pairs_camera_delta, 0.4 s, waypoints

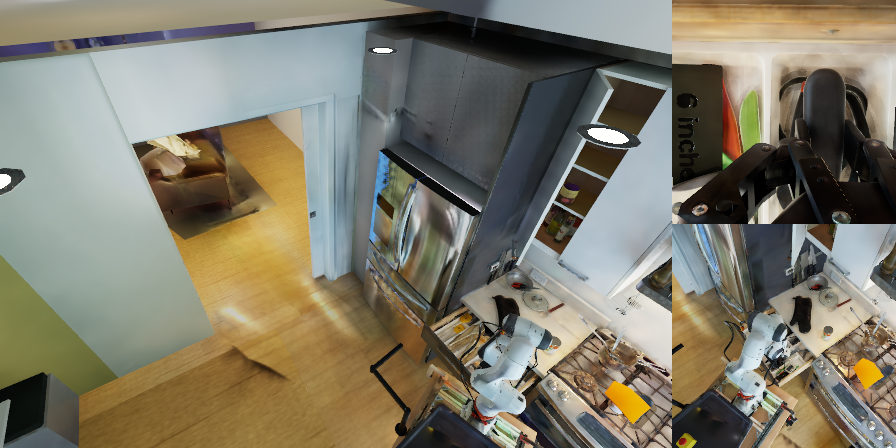R 962 1005 2093, -19 84 50, -50 -52 69, 30. Camera 2027, 0 -76 -65

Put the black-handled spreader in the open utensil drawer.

position x=+0 y=+0 z=+0 rotation rx=+0.0 ry=+0.0 rz=-0.1 grip=+20
